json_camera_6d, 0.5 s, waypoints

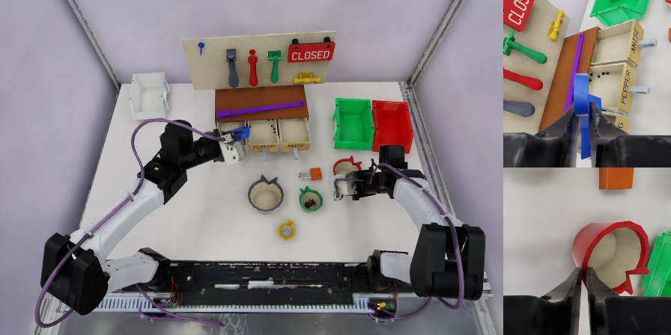R 306 48 986, -46 8 88, -11 -99 3, 7. L -32 -85 840, 85 -35 40, 28 93 23, 9. Camera 957, -3 -49 -87
{"right": {"position": [0.306, 0.048, 0.986], "rotation": [-0.878, 0.089, -0.470, -0.114, -0.993, 0.025], "gripper": 0.007}, "left": {"position": [-0.032, -0.085, 0.840], "rotation": [0.453, 0.087, -0.887, 0.278, 0.932, 0.233], "gripper": 0.009}}

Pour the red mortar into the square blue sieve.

{"right": {"position": [0.306, 0.048, 0.988], "rotation": [-0.878, 0.090, -0.470, -0.114, -0.993, 0.023], "gripper": 0.000}, "left": {"position": [-0.032, -0.087, 0.835], "rotation": [0.439, 0.094, -0.893, 0.280, 0.931, 0.236], "gripper": 0.000}}
